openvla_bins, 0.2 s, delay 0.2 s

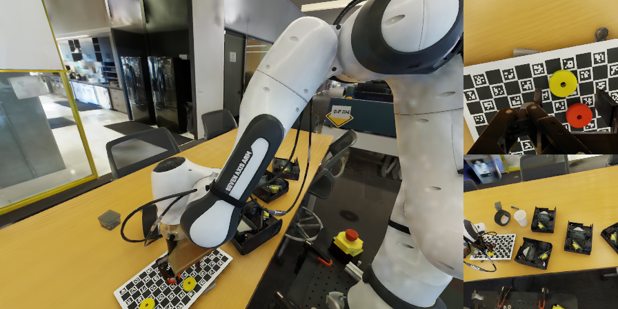R -125 335 530, 2 92 39, -77 26 -58, 57. Camera 603, 4 -91 -42

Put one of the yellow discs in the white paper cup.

128 132 130 128 128 128 171
